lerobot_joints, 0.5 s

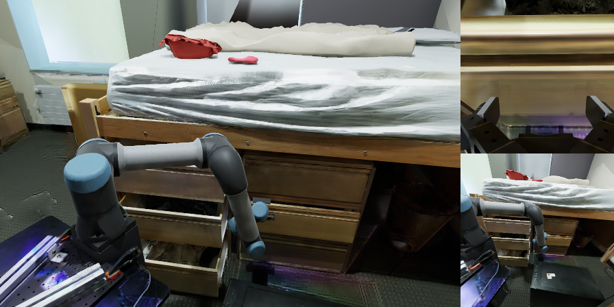R joints -219 6 70 -189 -54 -54, 715 -226 417, 63 25 -74, 38 -93 0, 85. Camera -354 -686 1432, 75 46 -48, 52 -85 0
{"j1.pos": -219.4, "j2.pos": 5.6, "j3.pos": 69.5, "j4.pos": -188.8, "j5.pos": -53.5, "j6.pos": -53.6, "grip.pos": 100}

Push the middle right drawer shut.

{"j1.pos": -217.4, "j2.pos": 6.7, "j3.pos": 65.5, "j4.pos": -187.0, "j5.pos": -54.5, "j6.pos": -51.3, "grip.pos": 100}
